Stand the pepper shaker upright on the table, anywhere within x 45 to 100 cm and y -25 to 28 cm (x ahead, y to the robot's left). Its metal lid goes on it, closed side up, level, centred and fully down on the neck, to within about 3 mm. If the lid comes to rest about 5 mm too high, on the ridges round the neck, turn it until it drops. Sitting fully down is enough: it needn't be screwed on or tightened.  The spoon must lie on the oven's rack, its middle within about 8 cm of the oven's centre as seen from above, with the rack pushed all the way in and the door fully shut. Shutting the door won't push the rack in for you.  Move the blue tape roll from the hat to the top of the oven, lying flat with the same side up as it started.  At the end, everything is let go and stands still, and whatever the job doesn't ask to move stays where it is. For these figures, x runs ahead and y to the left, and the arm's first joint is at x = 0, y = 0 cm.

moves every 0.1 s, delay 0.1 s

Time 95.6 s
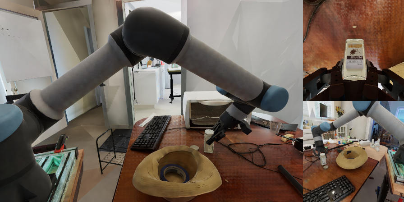C516 R562599412446582520465500406038

R499504499
R499503499
R499502499
R499502499
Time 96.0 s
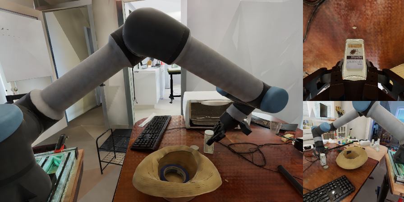C516 R562600412446582520465500406038

hold
hold
R499501500500500500526
R499501500500500500526
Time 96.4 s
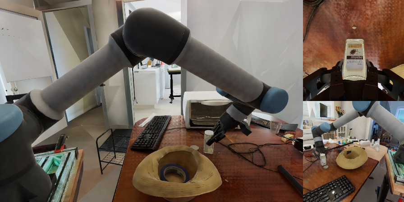C516 R562600412446582520465500406038

R499500500500500500526
R499500500500500500526
R499500500500500500519
R500500500500500500505
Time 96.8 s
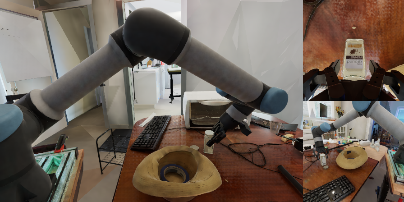C516 R562600412446582520465500406062

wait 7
R500493500498500495500
R499488500496500489500
R498485501495500487500
R495483502494500482500
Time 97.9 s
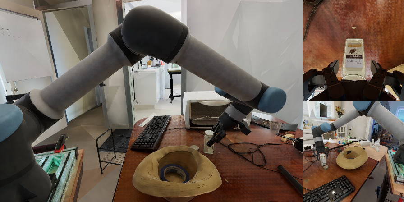C516 R562600412449584519465500406064

R493483503493500480500
R488487504492500479500
R485491505492500479500
R486495505494500483500
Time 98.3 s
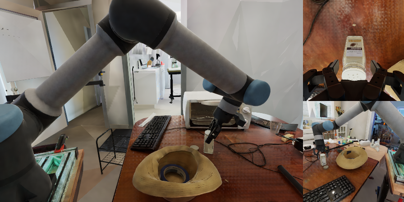C516 R560596412462592514465500406064

R485498505495500485500
R486500505495500487500
R486501505496500488500
R487502505496500489500
